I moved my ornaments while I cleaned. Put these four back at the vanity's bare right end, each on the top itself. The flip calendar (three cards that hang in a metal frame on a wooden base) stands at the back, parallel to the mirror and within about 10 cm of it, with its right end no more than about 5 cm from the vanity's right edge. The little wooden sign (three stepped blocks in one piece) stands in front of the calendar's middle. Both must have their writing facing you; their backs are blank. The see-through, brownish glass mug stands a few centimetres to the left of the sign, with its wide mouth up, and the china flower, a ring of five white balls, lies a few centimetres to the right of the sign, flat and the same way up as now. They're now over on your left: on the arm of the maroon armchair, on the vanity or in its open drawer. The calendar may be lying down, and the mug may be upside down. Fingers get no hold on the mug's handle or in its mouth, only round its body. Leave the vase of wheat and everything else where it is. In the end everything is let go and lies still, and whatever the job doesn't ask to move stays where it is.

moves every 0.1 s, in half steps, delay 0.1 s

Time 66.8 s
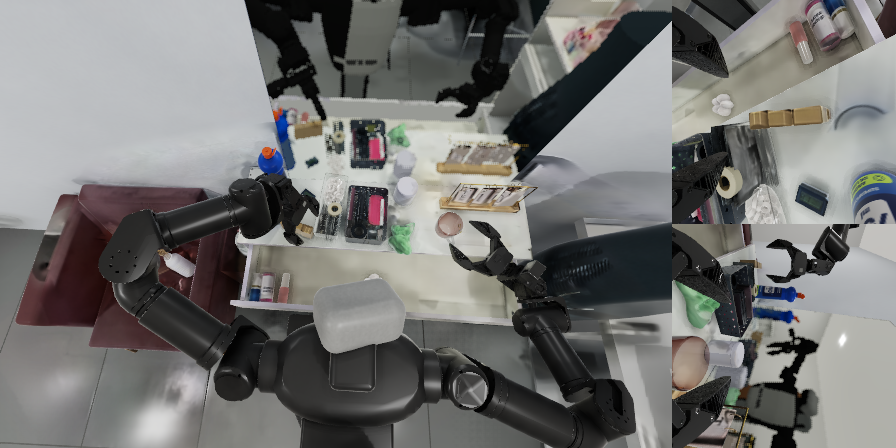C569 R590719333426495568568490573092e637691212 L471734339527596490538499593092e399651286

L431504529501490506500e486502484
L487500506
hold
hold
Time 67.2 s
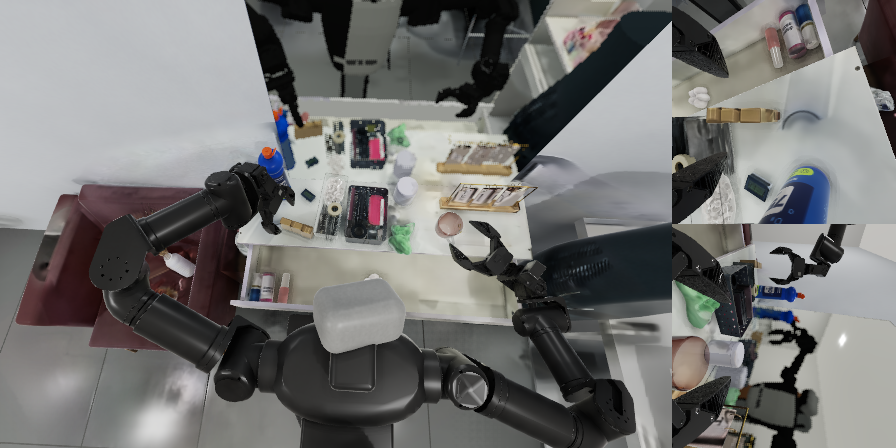C569 R590719333426495568568490573092e637691212 L462734342524597492534500594092e396652282

hold
R492500499500496498500e500500504
R466504500501488494500e506498517
R427508499502478486500e511494539
R392514493502466480500e515488557
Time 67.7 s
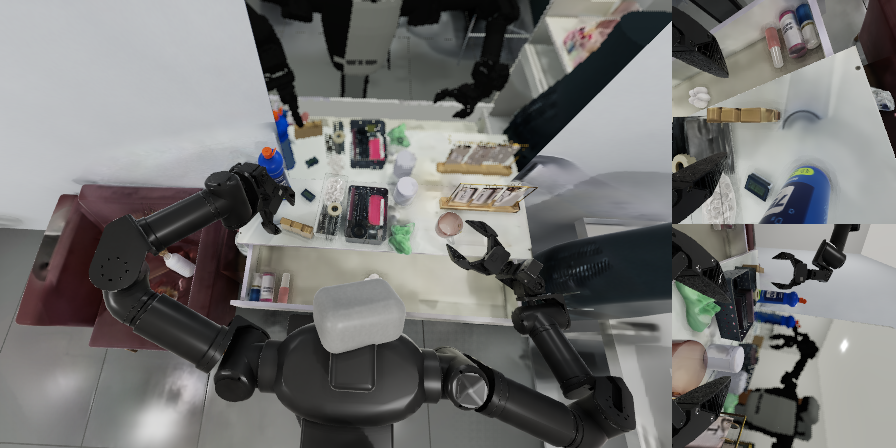C569 R580720332419500559558485580092e638690219 L462734342524597492534500594092e396652282

R367520484503456475500e517484574
R351528470506448469500e515478591
R345540454509442461500e511470603
R352550439513438456500e504462612
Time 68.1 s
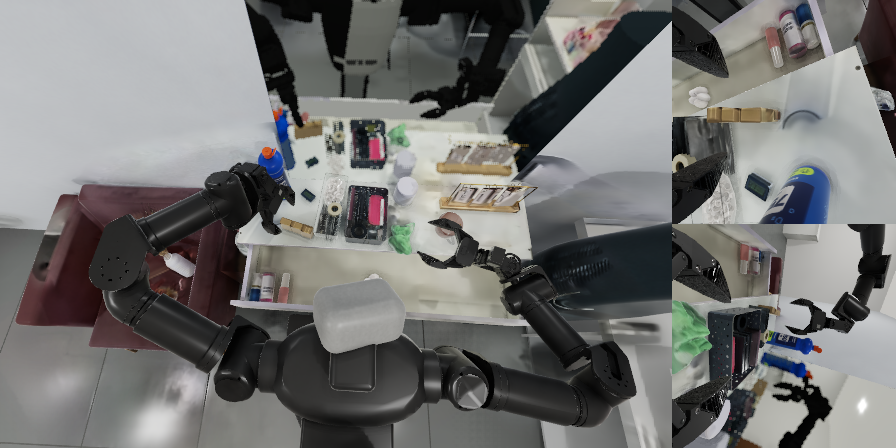C569 R554727326406517531525473593092e640686234 L462734342524597492534500594092e396652282

R364560424516434452500e492456620
R382572412520432449500e481448623
R413578412528430446500e469438623
R440582417532430446500e454436620
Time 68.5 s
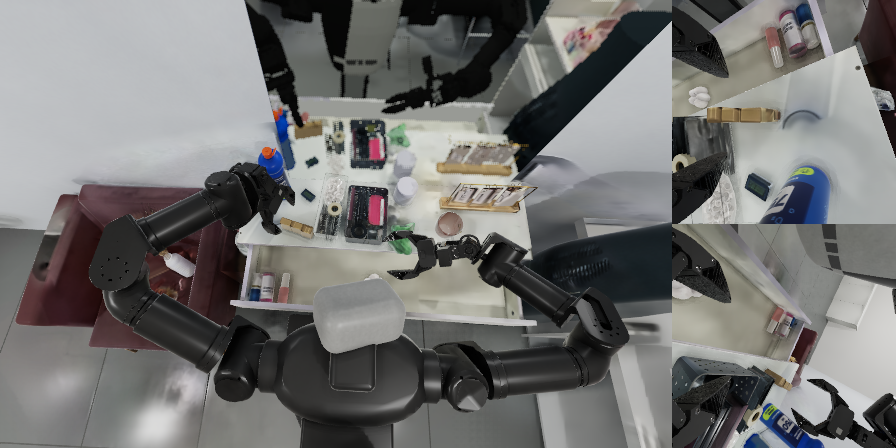C569 R530742309414551491467460585092e636675257 L462734342524597492534500594092e396652282

R465586426534430446500e441430614
R486582437536430447500e428428605
R507576457538432451500e419428593
R521566473539434455500e413428579
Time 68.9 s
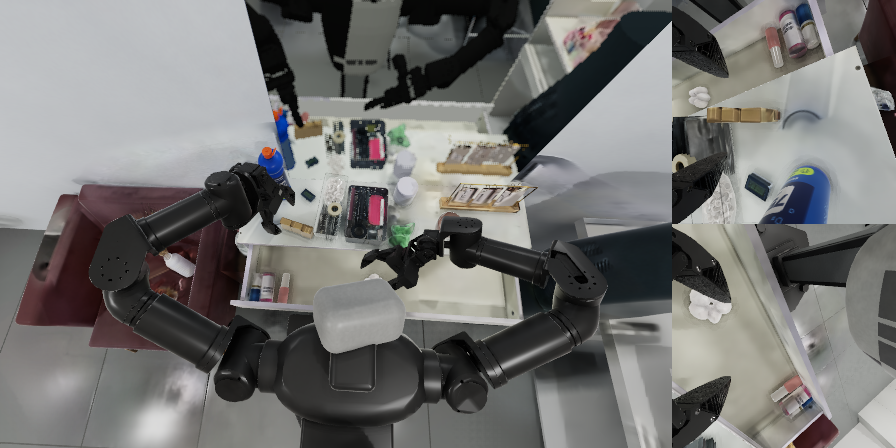C569 R527760297451583475418465545092e623662279 L462734342524597492534500594092e396652282

R527556489539438459500e407432566
R528546499538442463500e408438554
R525536507532446468500e409446543
R522526511527450473500e415454532
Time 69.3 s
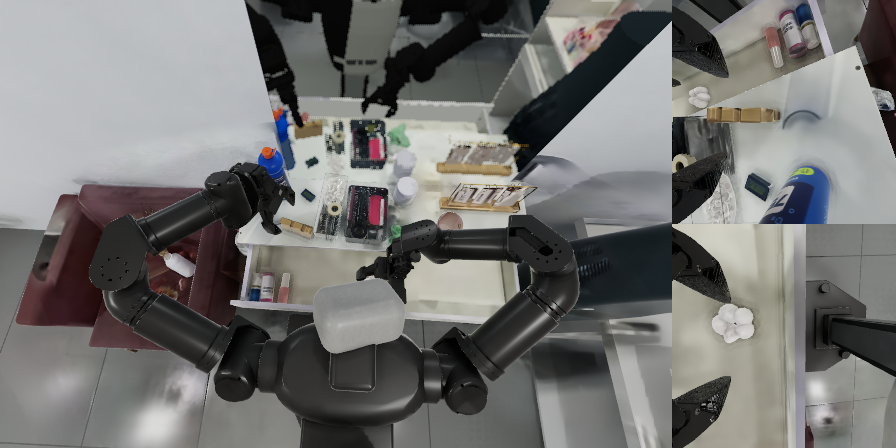C569 R533770297484598486401484498092e605649291 L462734342524597492534500594092e396652282

R518518514524458479500e426462523
R516512512520466483500e439470513
R511508509515476488500e455478510
R505506505507486493500e472488505
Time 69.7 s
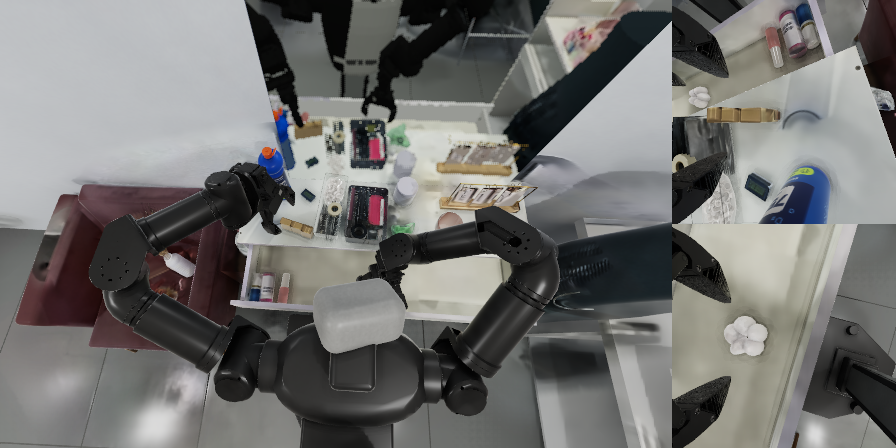C569 R536772300499600499404498472092e593643295 L462734342524597492534500594092e396652282

R502504502502494496500e488496503
hold
hold
hold
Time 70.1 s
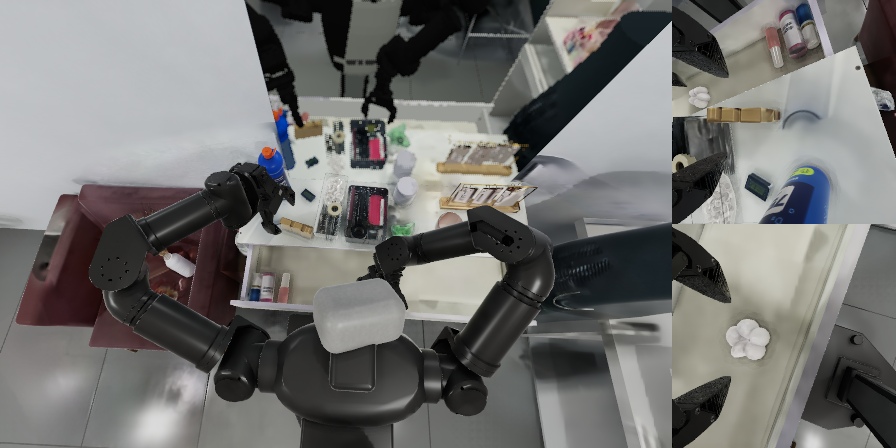C569 R536773301500600500405500470092e590643296 L462734342524597492534500594092e396652282

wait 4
R500512498
R500524500500502500500
R500530500
R500530500500504500500
R500530498
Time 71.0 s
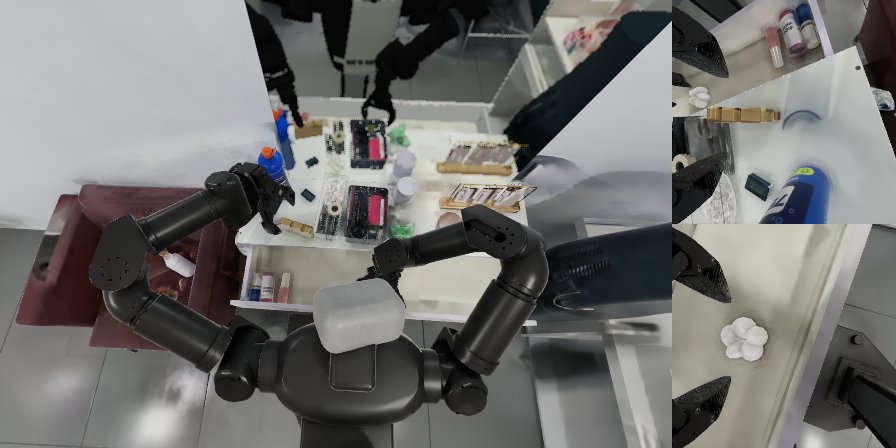C569 R536779301501600500404501471092e590647298 L462734342524597492534500594092e396652282

R500526498e507530511
R500526500e509532511
R498528500
R498530500
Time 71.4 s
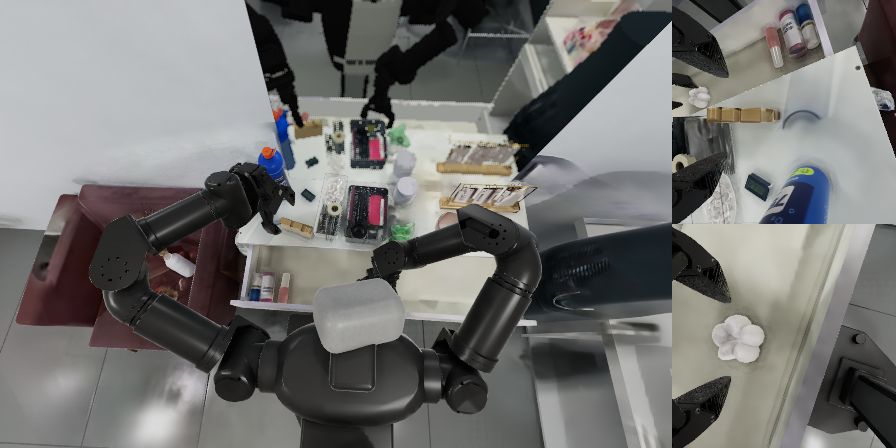C569 R536783301501600500404500472092e589651300 L462734342524597492534500594092e396652282

R500532500
R500530500500502502500
R502526500e509530507
R502514498500500500460e509520505
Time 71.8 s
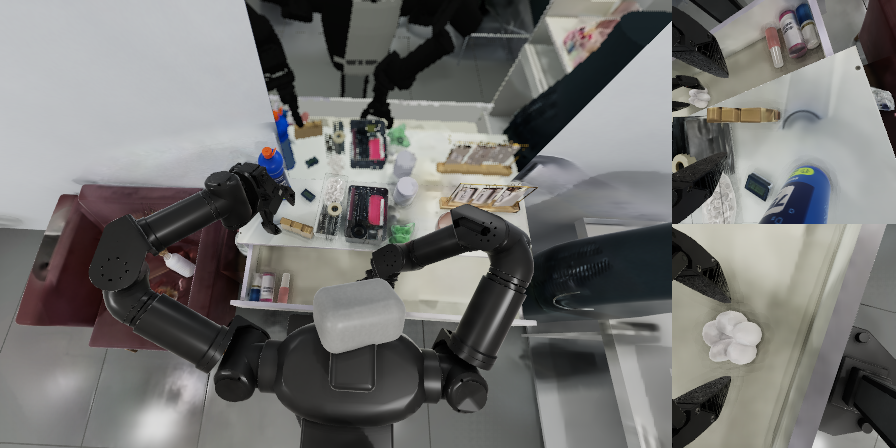C569 R536789301500600500404500472092e589655302 L462734342524597492534500594092e396652282

R500504500500502500460
R498500502500500500460
R500500502500500500460
R500500500500500500460
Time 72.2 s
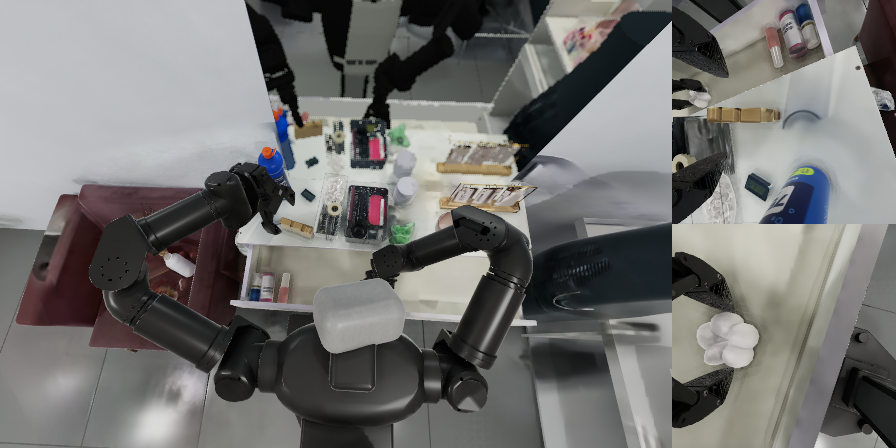C569 R536790301500600500404500472072e590657302 L462734342524597492534500594092e396652282

R500500500500500500460
R500470500
R500438500
R503432508501504512490
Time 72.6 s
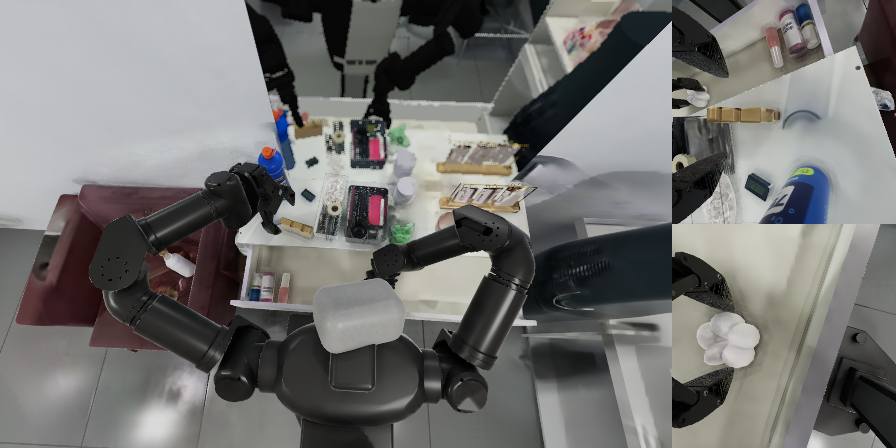C569 R536784300501600499404500472072e594654299 L462734342524597492534500594092e396652282

R509444509501506524490
R541448509498508531490
R564446512496510535490
R581438518498512531490
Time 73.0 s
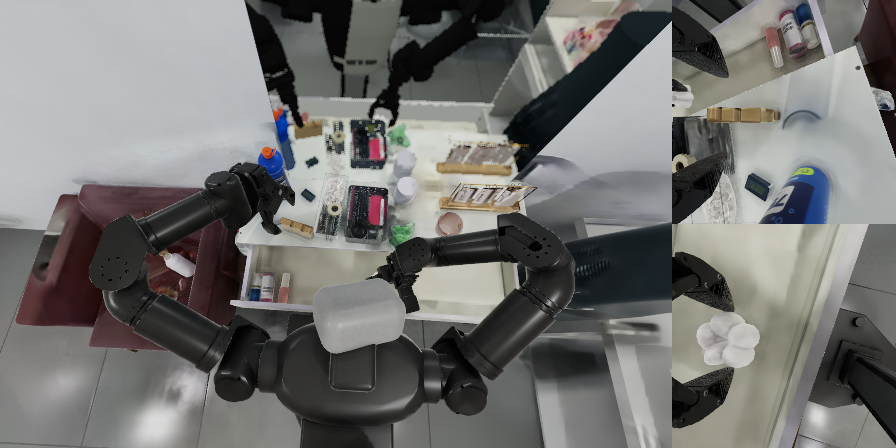C569 R545771300477597496406477477072e613649282 L462734342524597492534500594092e396652282

R589432521497512527490
R590428525499508524490
R592428529501508522490
R592428529502508520490
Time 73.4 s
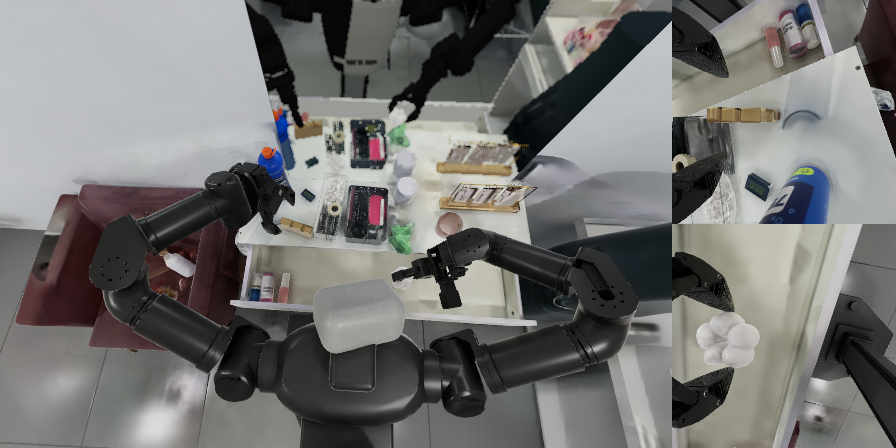C569 R561759302462592494410462482072e629651263 L462734342524597492534500594092e396652282

R592428527502508518490
R590428525502508516490
R590428527502506516490
R590428525502506516490
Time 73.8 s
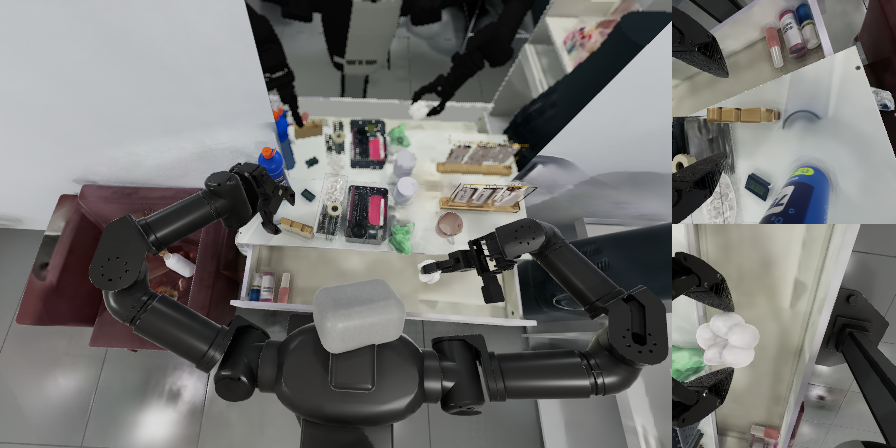C569 R582743305450586494415449485072e636657250 L462734342524597492534500594092e396652282

R590428525502506514490
R551456520501504508490e500500498
R514484514e498492502
hold
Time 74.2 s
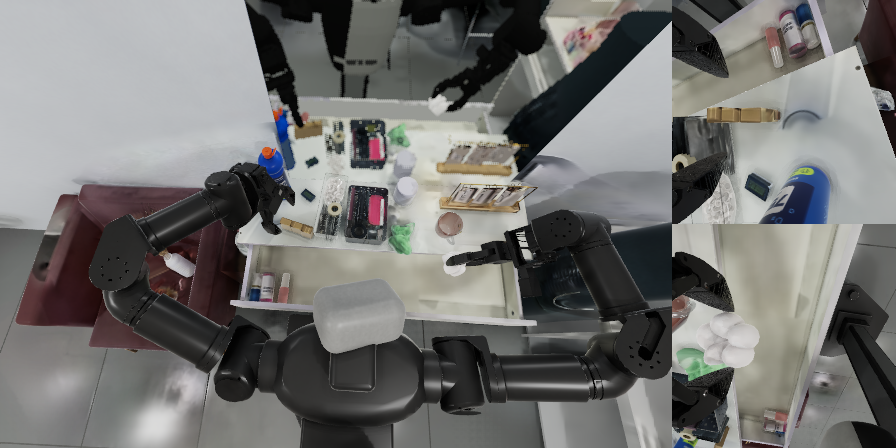C569 R591736308445584496417445487072e637659248 L462734342524597492534500594092e396652282

hold
hold
hold
R513508510500504498490e498496502
R551532538499514490490e490480517
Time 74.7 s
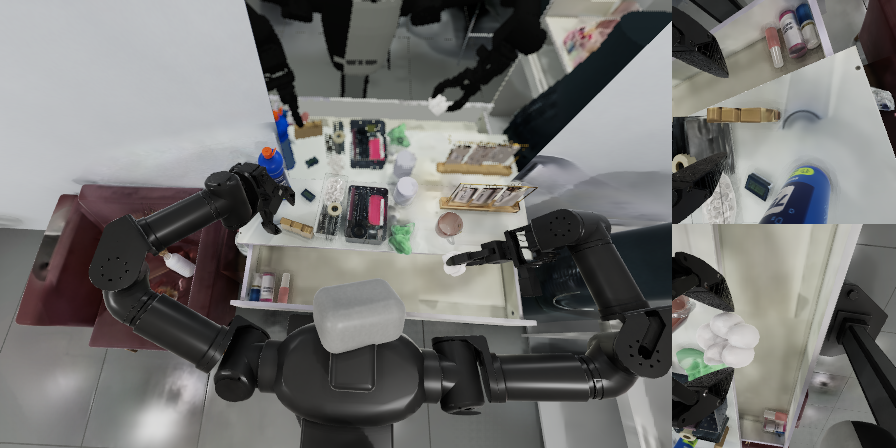C569 R592736309446584496417446488072e636657250 L462734342524597492534500594092e396652282

R607558566499524478490e477458541
R661574579500524466490e461446563
R701568580503514455490e448448585
R714546573504498447490e437460598
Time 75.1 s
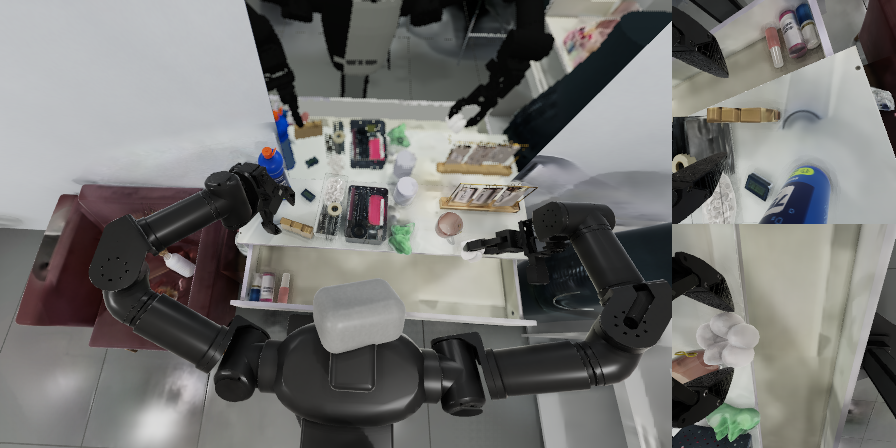C569 R622748327465594506406465498072e629650261 L462734342524597492534500594092e396652282

R697516561500480448490e432476601
R658492553494470454490e433492595
R608482541491470463490e443502577
R559486525491478477490e463506547
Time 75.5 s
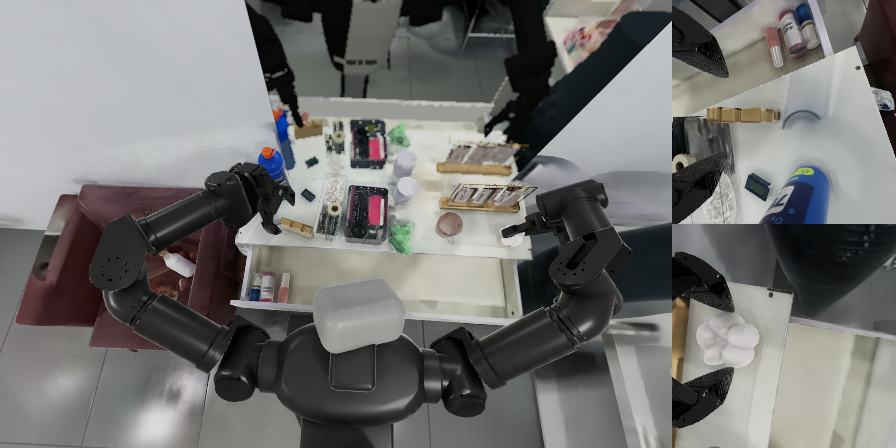C569 R655747340498600501402498478072e617646278 L462734342524597492534500594092e396652282

R523496507495492491490e484506520
R506502499
hold
hold
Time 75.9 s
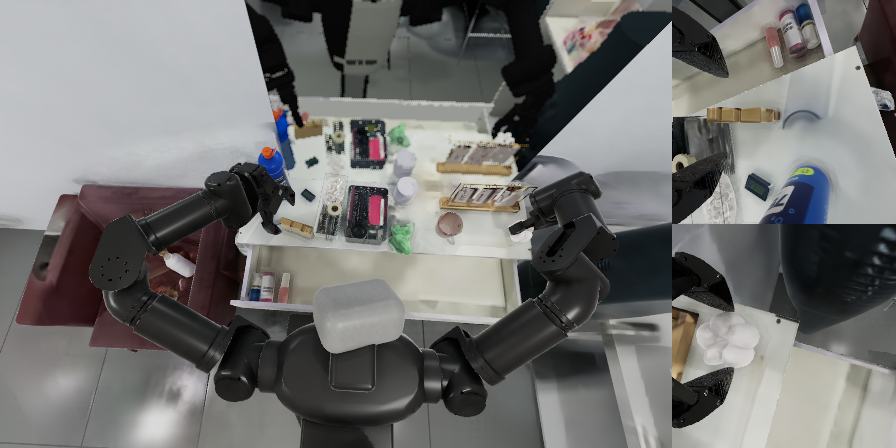C569 R657747340500600500403500477072e614646282 L462734342524597492534500594092e396652282

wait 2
R500512504
R500524504
R498530502
R498528502
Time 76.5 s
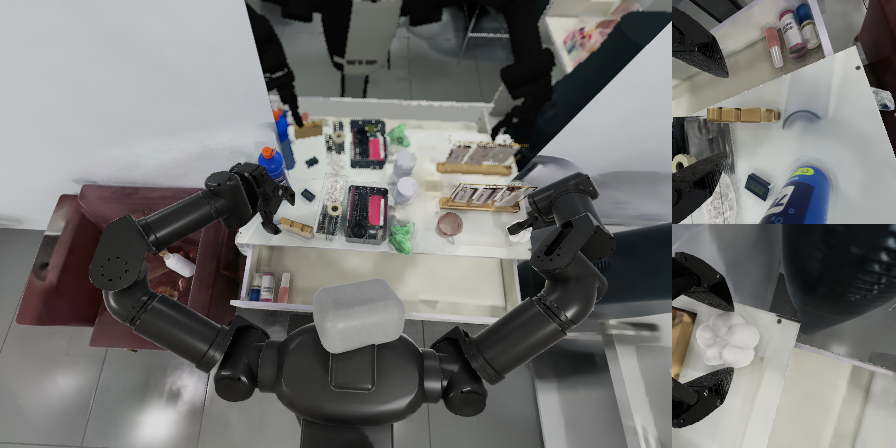C569 R657750341501600500403501476072e615648282 L462734342524597492534500594092e396652282

R500522502
R500518500
R500514498
R500512498
